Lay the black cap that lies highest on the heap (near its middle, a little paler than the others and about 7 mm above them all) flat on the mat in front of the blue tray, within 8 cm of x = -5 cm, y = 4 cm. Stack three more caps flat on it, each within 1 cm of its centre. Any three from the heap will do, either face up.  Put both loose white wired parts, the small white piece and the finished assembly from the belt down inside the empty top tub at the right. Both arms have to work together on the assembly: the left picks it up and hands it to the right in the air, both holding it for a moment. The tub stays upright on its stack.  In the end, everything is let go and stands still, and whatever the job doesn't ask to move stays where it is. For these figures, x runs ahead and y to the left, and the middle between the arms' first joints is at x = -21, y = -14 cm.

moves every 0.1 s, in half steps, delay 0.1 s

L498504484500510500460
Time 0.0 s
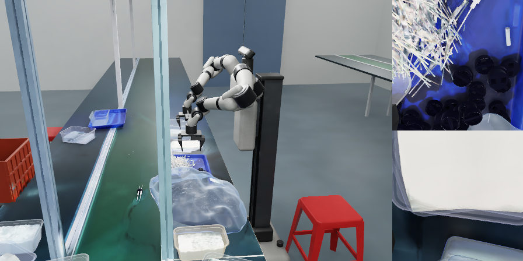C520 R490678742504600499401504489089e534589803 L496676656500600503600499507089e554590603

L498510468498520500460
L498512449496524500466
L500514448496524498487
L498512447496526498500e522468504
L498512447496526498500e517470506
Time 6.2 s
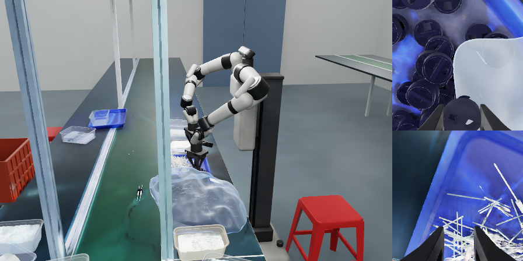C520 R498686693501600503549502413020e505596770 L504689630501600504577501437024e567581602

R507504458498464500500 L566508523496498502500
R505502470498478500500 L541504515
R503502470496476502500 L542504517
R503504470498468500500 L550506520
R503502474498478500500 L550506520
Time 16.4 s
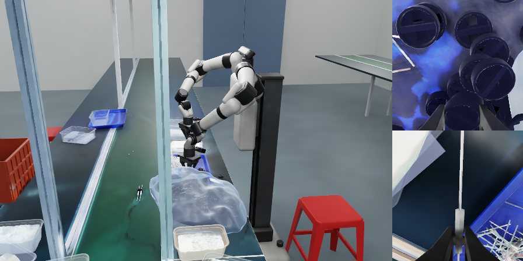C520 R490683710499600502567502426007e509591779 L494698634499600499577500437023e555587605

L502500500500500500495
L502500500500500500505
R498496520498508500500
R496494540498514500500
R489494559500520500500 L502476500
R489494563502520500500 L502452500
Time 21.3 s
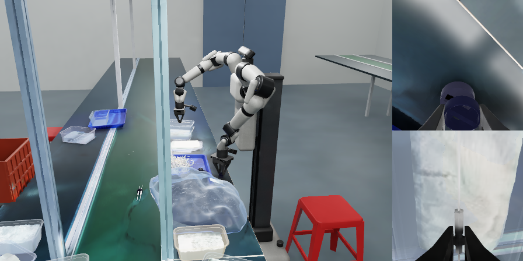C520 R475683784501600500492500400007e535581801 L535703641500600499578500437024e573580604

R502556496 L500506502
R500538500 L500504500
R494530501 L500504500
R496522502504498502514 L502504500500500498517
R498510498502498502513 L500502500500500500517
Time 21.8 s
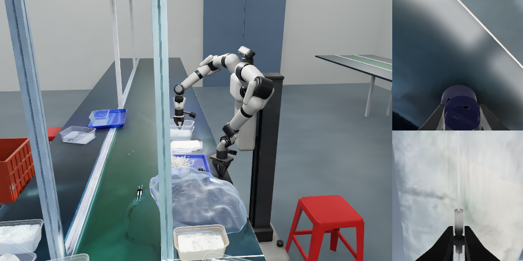C520 R475694784502600500493500400009e531587800 L535704641500600499577500437026e572581604

R496502500502498502509 L502500500500500500511
hold
hold
hold
R500480500 L502478502
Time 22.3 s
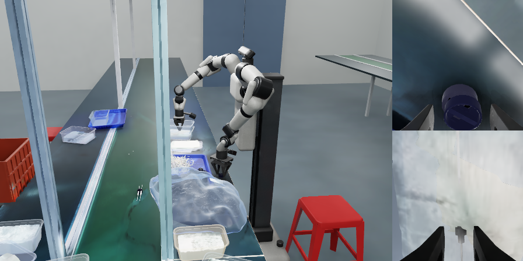C520 R475695784501600501493501400019e531587800 L535704641499600499577500437039e573581604

R500460498 L502454502
R500432500 L498436498
R503418510 L500434496
R503426508 L477448491
R501440506 L453460489
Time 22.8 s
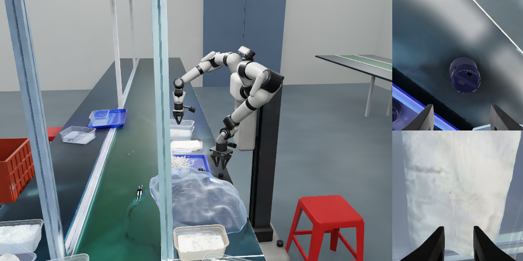C520 R473681782500600500494500400019e534581801 L534693641499600500577501436039e580574607

R504468504 L429474486
R504490504 L429488486
R506498503 L462498494
R506500503 L462498496
R506500503 L453500493
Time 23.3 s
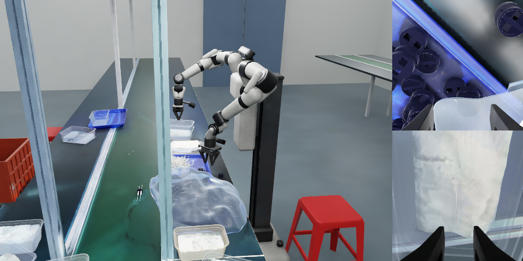C520 R473676783500600500494500400019e536578801 L519688639498600500577502437039e575575606

R504500502 L451496490
L466500498
L472504497501500494500
L464502494
L470500497
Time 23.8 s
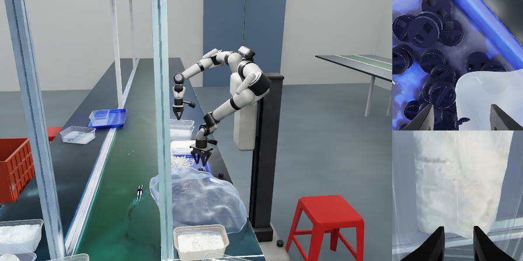C520 R474676783500600501494501400019e536578801 L507687636498600500578501437039e568577605

L490502499
L494508499
L496512500
L496514500
L496512500
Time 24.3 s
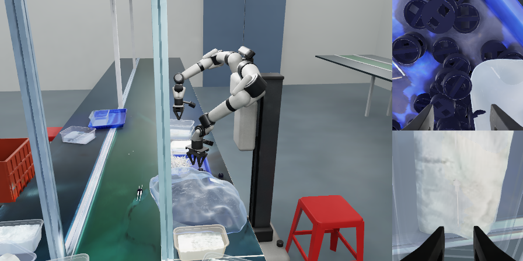C520 R474676783500600501494501400019e536578801 L504689636499600500577500437039e564579604

L494510499
L494508497
L494508499
L494508499
L494504499
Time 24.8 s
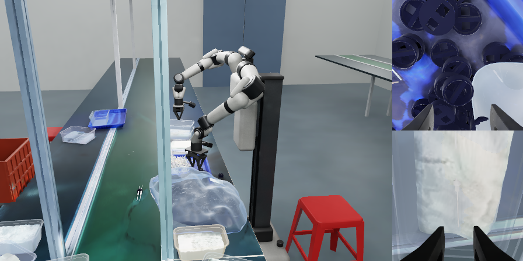C520 R474676783500600501494501400019e536578801 L503691636500600499577499437039e562581604

L494502499
L496500500
hold
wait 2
R505500474502488500500
R508502449502476502500
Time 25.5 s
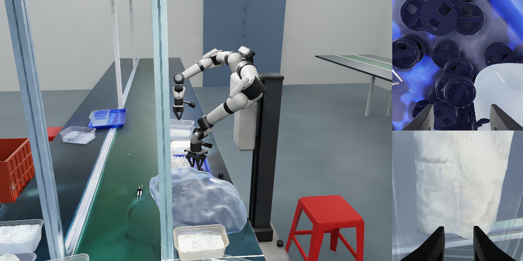C520 R474676782500600501495501400019e536578801 L503692636500600499577499437039e562581604

R510504431502466502500
R506504424502464502500
R504502442502472502500
R506504442502472502500
R509506439502468502500
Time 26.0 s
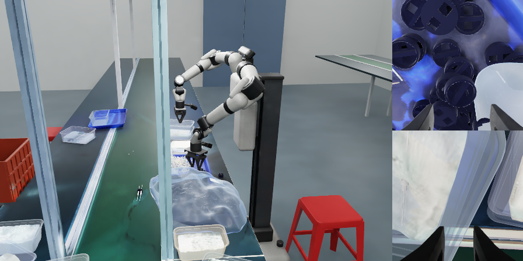C520 R476676768499600502519502402019e533579799 L503692636500600499577500437039e562581604

R508504443500474502500
R509504441500474502500
R509508437504468504500
R506506442502472502500
R509506441502472502500 L500508502501500508500
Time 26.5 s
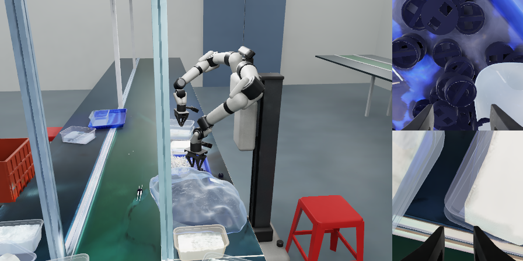C520 R479678754496600503541504409019e529580797 L502692636500600499577500437039e562582604

R507510438504468504500 L500518504504500519500
R510508445502474502500 L508518503502500514500
R511508439500472502500 L520520502503500506500
R511512437504468502500 L508516503503500508500
R512510445502474500500 L510512501501500506500
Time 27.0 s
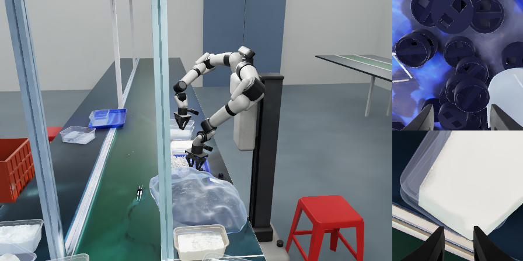C520 R480679741493600504561507421019e523583793 L500695636487599502577511437039e563583604

R515510439500472500500 L514516502
R511512437502468502500 L510516501
R510510449500476502500 L508512501
R512508447500476502500 L506506501500502498495
R510510443502472502500 L506504499498500498495
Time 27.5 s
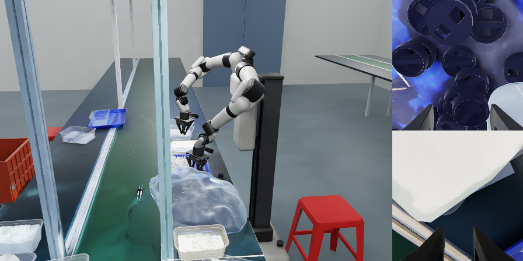C520 R483681727491600503577509437019e515588786 L501697637485599503577513437038e562584604

R514512425500466502500 L506502499498500500490
R514512427502466502500 L506502501500502498490
R512512431502470500500 L508504499500502498490
R512512429500470500500 L506502501500500498490
R514512431500470500500 L504476498500500500490
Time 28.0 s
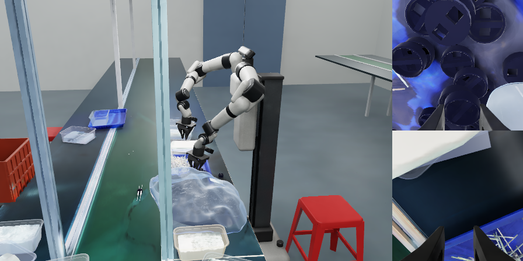C520 R485683711489599503591512459019e507593776 L501697637485599503577513437024e563583604

R514510431500470502500 L504450498500500500495
R514508431500470502500 L528444503498500496495
R516508431500470500500e481506439 L550454506497500494495
R511508439500474500500e485494440 L574480508497500490505
R508504445500476502500 L572492504497500490500
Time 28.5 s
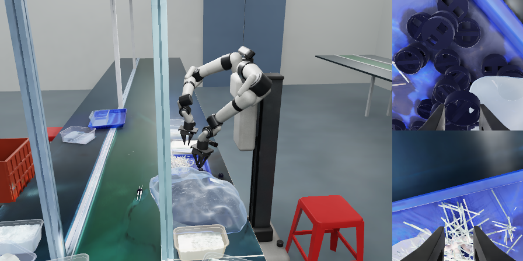C520 R489686696488599501598512484019e502598763 L509689638488599502577511437024e571577605

R503502452500480504500 L560496505497498492500
R509506455500480502500 L560496505497500492500
R511508455502478500500e494484447 L564498505495500493500
R511506459500480500500e497478451 L554498502495500493500
R502504460498484502500 L542512503497500494500
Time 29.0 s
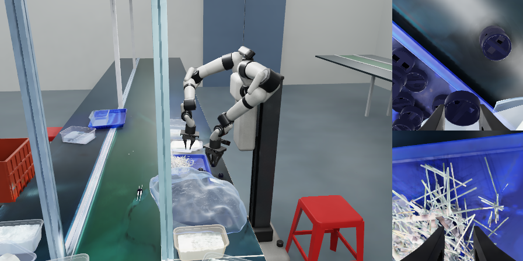C520 R491688686487599500599513501019e500598752 L527689641496600501577503437024e579574606

R500508466500486502500 L530522501
R505512472500488502500 L532526504498500496500
R509510473498490500500e502486468 L527524507
R504514478498494500500e501488470 L508520505
R502512484 L502520500
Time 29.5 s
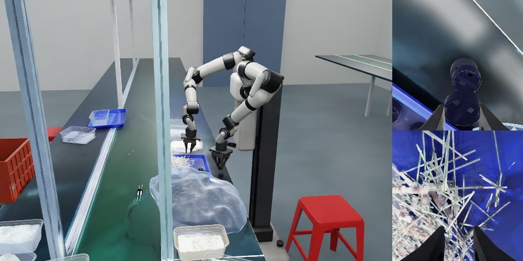C520 R491690679485599498598515510019e499596745 L534693641499600499577500437024e580575606

R504512482 L500518500
R505514489 L500516500
R505514489 L500514500
R505512489e502496482 L500512500
R503510488e502494482 L498510500
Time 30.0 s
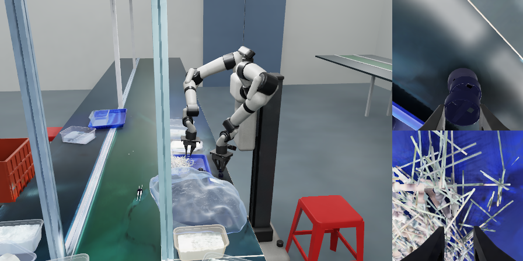C520 R491693677486599499598514511019e500597741 L534698642500600499578500437024e576577605

R501506490 L498510500
R499504490 L498510498
R501504492 L498506498
R501504494 L496502498
R501504494 L496500500
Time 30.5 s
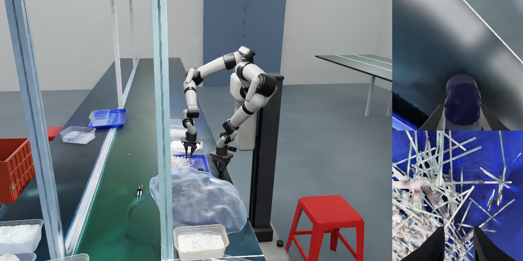C520 R491694676485599499598515511019e500597739 L535699642500600499577500437024e575578605

R503502494
R503502494
R503502494
R502502496
hold
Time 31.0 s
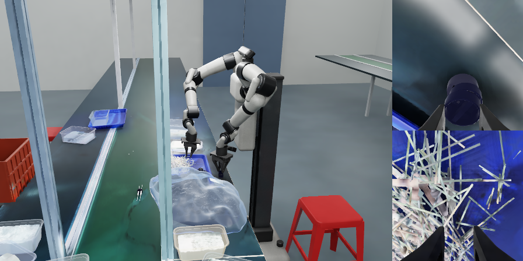C520 R492695676486599498598515511019e500597739 L534700642500600499577500437024e575578605

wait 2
R496520500 L500500498500498500507
R492540499
R494540499
R496528496e505502476
R497518494e505494476 L500504500
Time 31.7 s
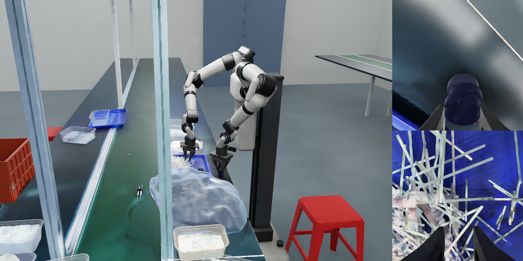C520 R489702676484599498598516511019e500601737 L534700642499600499578500437024e575579605

R496512498 L500508500
R498510496 L502510502
R502512500 L502506504
R504508500502500498495 L500502502500500500517
R502504500502500498495e503494490 L500502502500502498517
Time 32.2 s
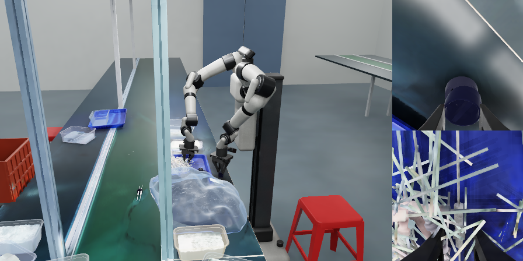C520 R488705675484599498598516511019e500601734 L534701641499600499578500437024e574579605

R502504500500500498493e501494492 L500502502500500498510
R500504500498500500494
R500504500498500500495
R496502500498500502495
R494502499498502502495
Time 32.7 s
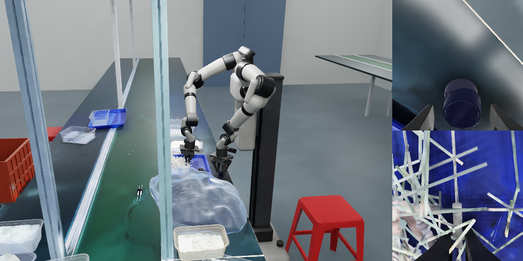C520 R490705675486599499598514512008e501600733 L535701642500600499578500437039e574580605

R494502499498502502495
R494502497498500502495
R494502497498500502506
R504488500 L500478500
R514472502 L500458500
R524454503 L488440499
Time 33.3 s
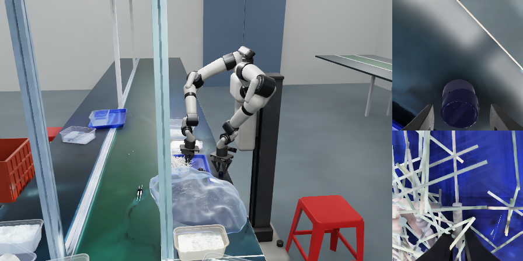C520 R491704675486599498598514513008e501599734 L535699642501600499578499437039e574579605

R518444504 L482436498
R509446513500506500500 L457454503
R504452523500510500500 L435476509
R494466540500518500500 L430492516
R488474549500524500500 L432500513
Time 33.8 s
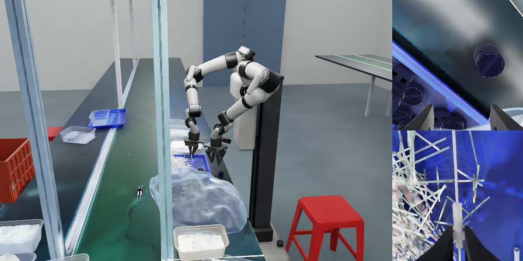C520 R495694677486599498599514510008e500592738 L527689643501600500578499438039e578574606

R484480557500526498500 L436504511
R482480552500526498500 L436504513
R482480552498526500500e509470545 L434502515e441514504
R484480551496526500500 L432502513e441514506
R486480555498526500500 L430502512
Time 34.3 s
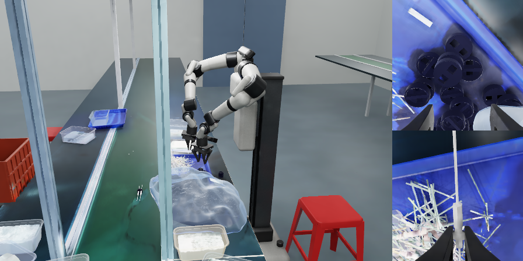C520 R492689690487599500598513487008e502587751 L509689647501600500578499438039e563580605

R488484557500526498500 L436508513
R492488535500516498500 L467512508
R492490531500514498500 L490524503
R496490532498516498500 L494530499
R492488535498516500500 L492532497
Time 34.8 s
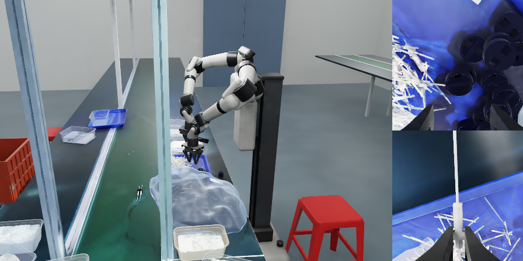C520 R490687699488599501595512472008e504583759 L499691649501600499578499437039e554584606

R493490527500512500500 L492520501
R498492520500510498500 L490508499
R500492516500508498500 L490500497
R498492516500508500500 L490500497
R498494514498506500500 L490500497
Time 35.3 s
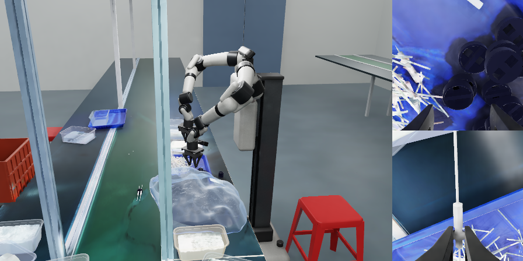C520 R488685706489599502592511462008e506580764 L498695649502600499578498437039e552587606

R501494512498506498500 L494500497
R501494512
R501494510500506498500
R503494510500506498500
R503496508
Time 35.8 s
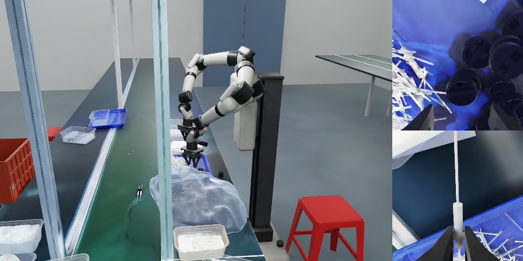C520 R487684708489599502590511458008e507580766 L498695649501600499578499437039e552587606

R502496504
R504496500
R504496500
R504496500
R502496502
hold
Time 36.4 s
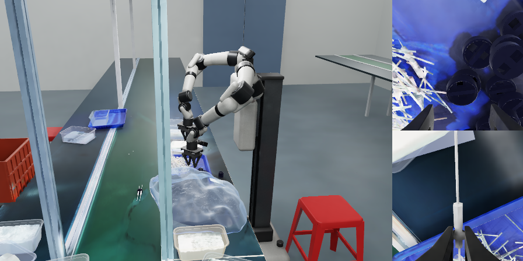C520 R487684709490599503590511457008e507579766 L498695649501600499578499437039e552587606

hold
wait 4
L502514500
L502528500
L506532503
L508526503
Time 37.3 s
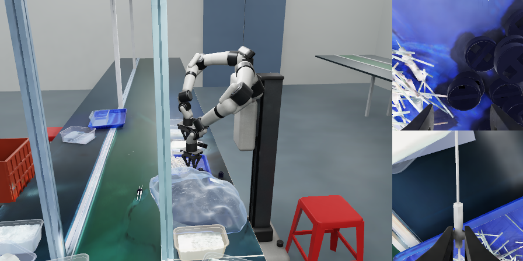C520 R487684709490599503590511457007e508579767 L497698649500600499578499437039e551589606

R496498522498510500500 L506520503
R491494543498522498500 L504520500
R483492564498530498500 L504512500502500500495
R478490570500532500500 L504506502502502500495
R480490574500534500500 L504502500500502498490
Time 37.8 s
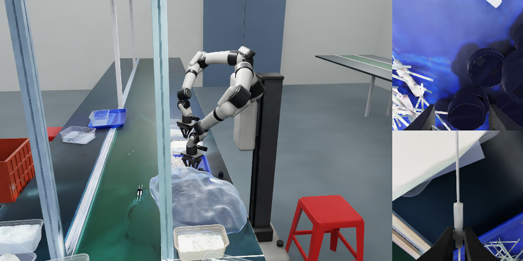C520 R486683718492600502582508444007e511577773 L497702649499600499578500437036e549591606

R480490572498534500500 L506502499500500498490
R483492548500522502500 L508502501500500498490
R485492549500522500500 L506502501500500498490
R481492558498530498500 L504500502500500498490
R482494556500526500500 L506500501500500498495
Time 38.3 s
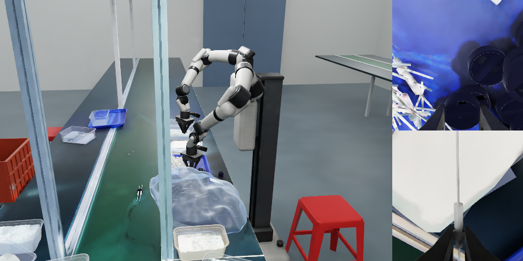C520 R483680732494600503567506426007e518574781 L497702649499600499578500437023e549591606

R481494558500526500500 L504476500500500498495
R485492559498528498500 L502452500500500500495
R482492552498524500500 L500454498500500500505
R484492557498526500500 L511456491
R485494561498530498500 L527452491
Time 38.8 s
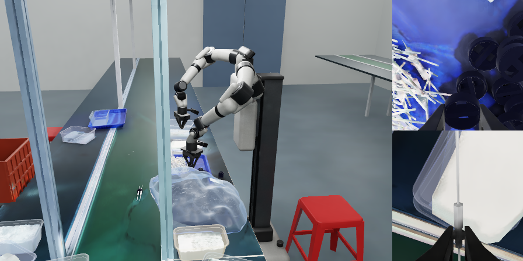C520 R479678746496600503548505412007e524572787 L497696649499600500577501437023e552587606

R484496553500524500500 L523460492
R486496555500524500500 L536478488
R487496561496530498500 L560490487
R486496555498524500500 L550494487
R486498555498524500500 L536490486
